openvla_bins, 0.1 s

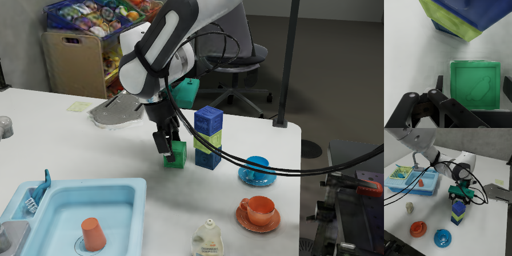R -46 66 956, 26 86 45, -17 49 -85, 77. Camera 569, 0 -87 -50

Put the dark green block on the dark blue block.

128 128 128 128 128 128 107
